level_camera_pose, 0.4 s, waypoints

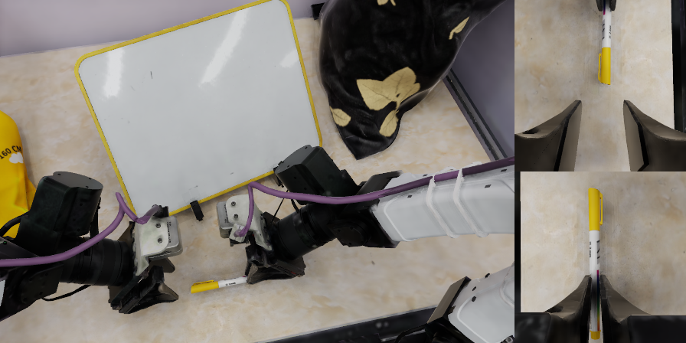R -8 675 280, -77 61 -18, -19 5 98, 9. L -123 652 261, 79 59 17, 21 -1 -98, 40. Camera 717, 0 82 57, 100 0 0
R498669320423561482481505598009 L469663315579559517521499402040

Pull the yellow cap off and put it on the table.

R496666321420558482479501598000 L470662316580558517522499402040
